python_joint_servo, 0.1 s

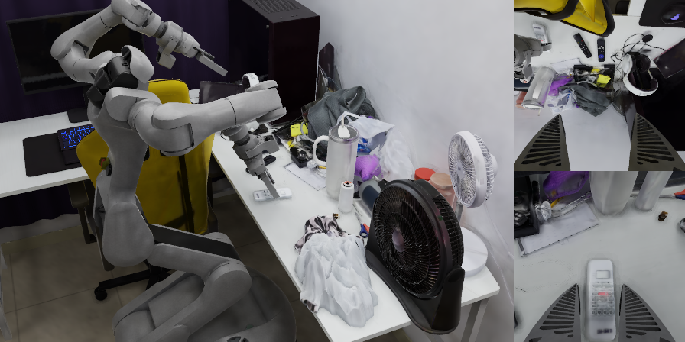R joints 25 4 -126 -106 169 40 -63, 450 77 34, 43 -9 -90, -21 -98 0, 72. L joints 133 59 -110 -149 12 -57 -71, 345 338 419, 78 1 -63, -1 100 0, 118. Camera -242 -1443 1252, 32 76 -56, 92 -38 0
right.servo_j([0.444, 0.077, -2.199, -1.850, 2.953, 0.707, -1.101])
right.gripper.move(0.072)
left.servo_j([2.318, 1.037, -1.919, -2.609, 0.202, -1.001, -1.242])
left.gripper.move(0.118)

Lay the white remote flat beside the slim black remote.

right.servo_j([0.423, 0.081, -2.211, -1.838, 2.952, 0.708, -1.089])
right.gripper.move(0.032)
